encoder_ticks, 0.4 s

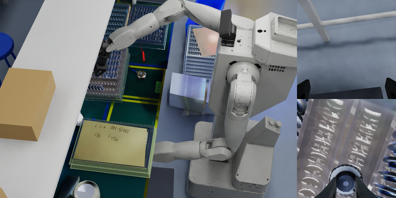R joints -91 -23 105 62 -120 -54 -24, 802 -54 77, 31 14 -94, 40 -91 0, 22. L joints -1 7 -2 -72 0 18 -1, 605 284 -313, 80 6 -60, -2 -99 -13, 89. Torso joints -461. Base. Camera 220 1497 1830, 11 -62 -77, -98 -17 0
1016,1787,3246,2752,678,1430,1777,22,2032,2130,2025,1232,2047,2249,2036,89,-461,0,0,2048

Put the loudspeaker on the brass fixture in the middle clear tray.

1016,1785,3247,2751,678,1430,1777,16,2032,2130,2025,1232,2047,2249,2036,89,-461,0,0,2048
